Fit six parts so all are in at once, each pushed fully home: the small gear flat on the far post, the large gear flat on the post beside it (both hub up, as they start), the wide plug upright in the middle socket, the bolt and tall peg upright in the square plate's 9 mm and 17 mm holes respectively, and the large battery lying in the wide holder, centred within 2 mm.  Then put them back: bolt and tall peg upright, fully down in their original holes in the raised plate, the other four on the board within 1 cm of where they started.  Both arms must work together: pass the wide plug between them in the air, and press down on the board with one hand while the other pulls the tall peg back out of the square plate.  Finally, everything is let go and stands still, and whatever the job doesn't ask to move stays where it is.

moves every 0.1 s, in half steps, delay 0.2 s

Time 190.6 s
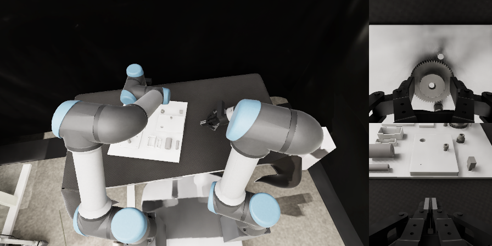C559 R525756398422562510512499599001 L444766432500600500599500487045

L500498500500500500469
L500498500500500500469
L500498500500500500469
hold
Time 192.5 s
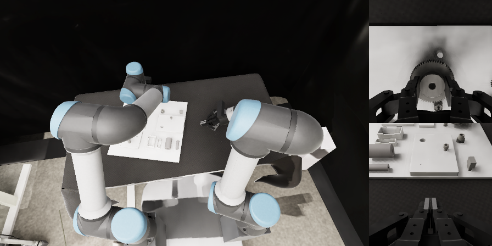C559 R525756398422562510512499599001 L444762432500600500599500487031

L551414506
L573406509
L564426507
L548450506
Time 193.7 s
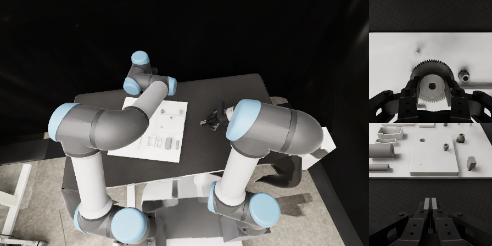C559 R525756398422562510512499599001 L454748433500600500599500487031

hold
L559534513
L670596527
L728630529
L704618523
L648588513
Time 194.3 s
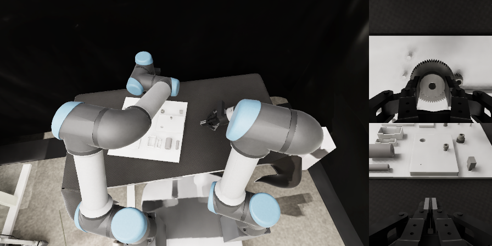C559 R525756398422562510512499599001 L461751435500600500599500487031

L585556504
L543532501
L520520499
L508514500
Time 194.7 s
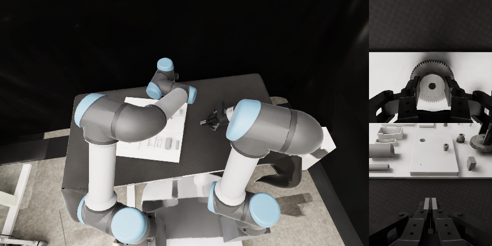C559 R525756398422562510512499599001 L481762437500600500599500487031

L501510499
L499506499
hold
hold
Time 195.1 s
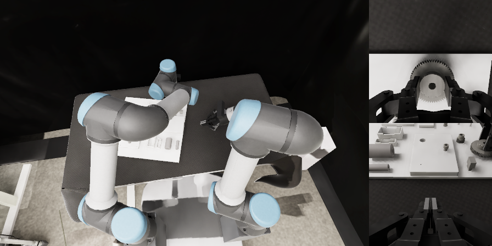C559 R525756398422562510512499599001 L483764437500600500599500487031

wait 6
L499502499
L499506499
L500506500
L500508500
L500508500
L500508500
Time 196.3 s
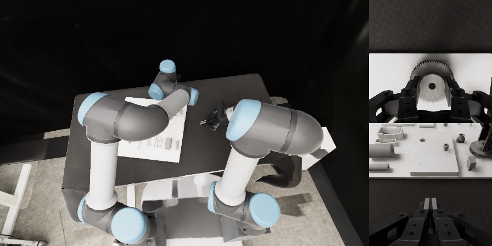C559 R525756398422562510512499599001 L483764437500600500599500487031

L500506500
L500506500
L500506500500500500514
L500506500500500500511
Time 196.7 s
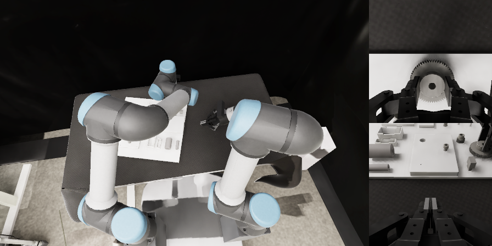C559 R525756398422562510512499599001 L483765437500600500599500487031

L500504500500500500511
L500502500500500500511
L501500501500500500505
hold
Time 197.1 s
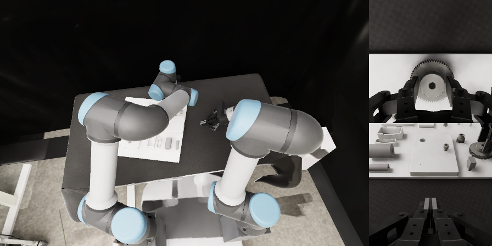C559 R525756398422562510512499599001 L483765437500600500599500487039

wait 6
L500494500
L500490500
L499480499
L497472497
L497470497
L499472499
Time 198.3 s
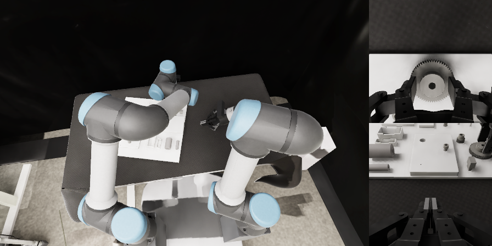C559 R525756398422562510512499599001 L483765437500600500599500487041

L499476499500500500487
L500478500500500500487
L499482501500500500487
L499486501
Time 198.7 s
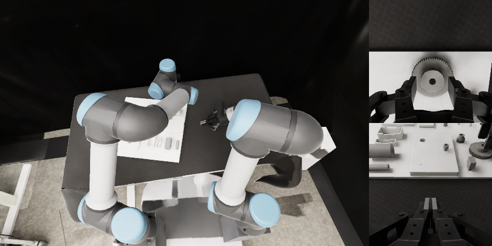C559 R525756398422562510512499599001 L483763437500600499599500487041

L499488501
L499490501
L499490501
L499492501
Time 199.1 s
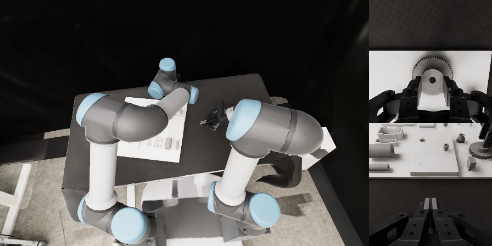C559 R525756398422562510512499599001 L483762437500600499599500487028

L499494501
hold
hold
hold
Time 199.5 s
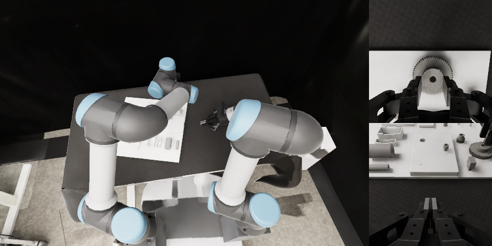C559 R525756398422562510512499599001 L482761437500600499599500487028

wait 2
L487498491
L444488463
L386474420
L324464367
L274460311
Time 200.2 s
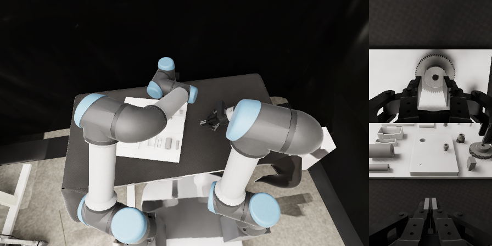C559 R525756398422562510512499599001 L481760436500600500599500487028

L314468336
L302474301
L361486349
L350492317
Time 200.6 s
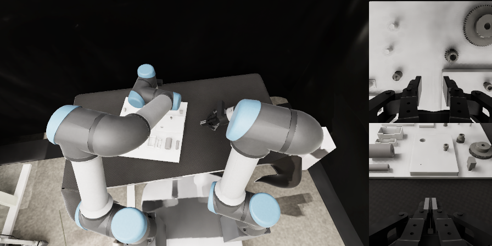C559 R525756398422562510512499599001 L457755418500600500599500487028

L353500299501500499500
L385504333
L394508334
L423510368
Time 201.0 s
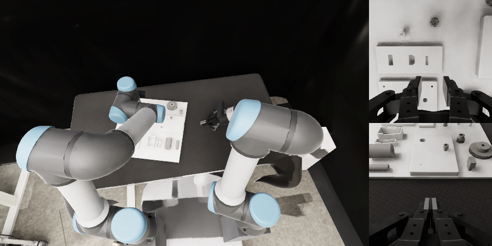C559 R525756398422562510512499599001 L439753397500600500599500487028

L449510405
L469508439
L486506465
L493504480
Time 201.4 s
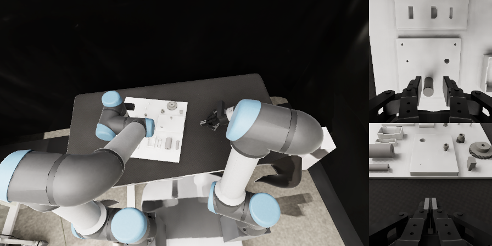C559 R525756398422562510512499599001 L429754381500600501599500487028

L498504490
L500504494
L501504496
hold
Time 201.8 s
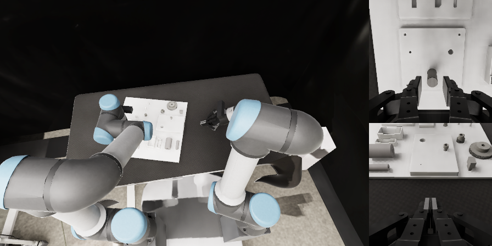C559 R525756398422562510512499599001 L427754378500600500599500487028

hold
hold
R490502499
R467508494
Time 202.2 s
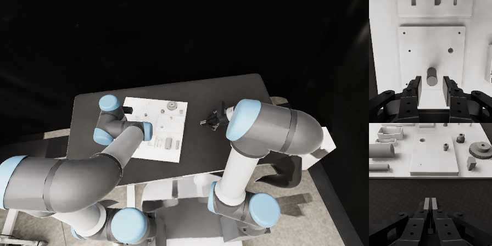C559 R525756398422562510512499599001 L427754377501600500599499487028

R434514483499500499499
R398520469
R366522454
R348522438
R347518428
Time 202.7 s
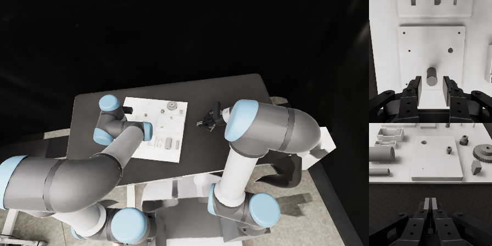C559 R519758396423562510512499599001 L427754377501600500599499487028

R359512426500500503499
R388506436
R424504453
R455502470
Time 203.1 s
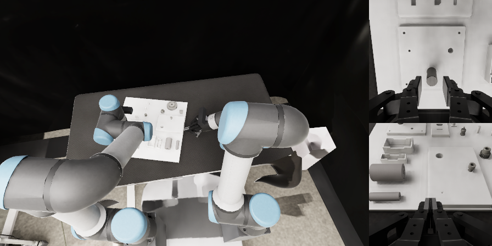C559 R502760389423563510512499599001 L427754377501600500599499487028

R475502483
R488502489
R494502495
R496502496
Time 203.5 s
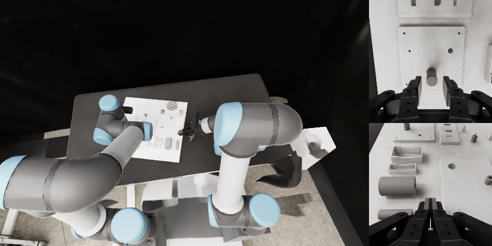C559 R495760385422562510512499599001 L427754377501600500599499487028

hold
hold
hold
hold
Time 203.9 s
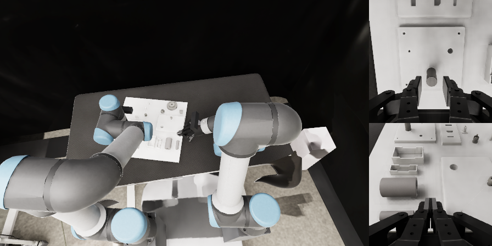C559 R494760384422562510512499599001 L427754377501600500599499487028

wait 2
R501506501
R501510501
R501512501
R501516501
R501516501
R501518501
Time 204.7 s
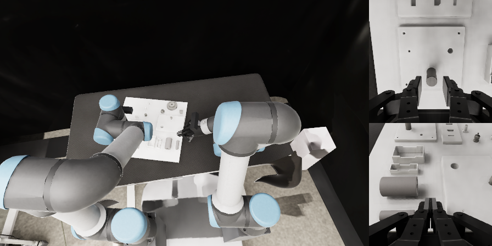C559 R494761384422562510512500599001 L427754377501600500599499487028

R501514501
R501514501
R501512501
R501512501
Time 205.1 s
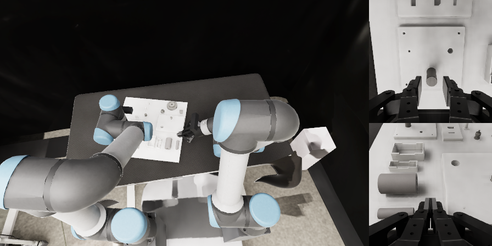C559 R494763384422562510512500599001 L427754377501600500599499487028

R501510501
R501510501
R503510500
R503510500
